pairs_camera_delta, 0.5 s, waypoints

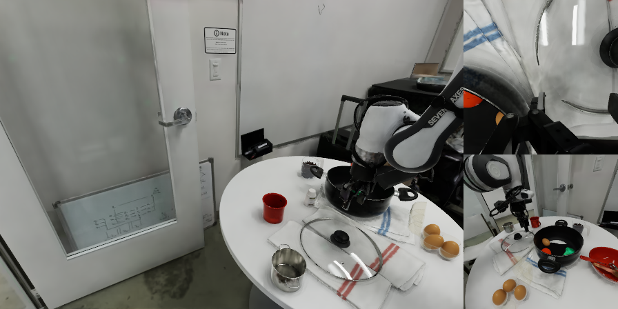R 400 165 746, -1 89 46, -91 19 -38, 65. Camera 612, 1 -89 -46

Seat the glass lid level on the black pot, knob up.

position x=-51 y=+22 z=-70 rotation rx=+0.6 ry=-9.1 rz=-4.8 grip=+1
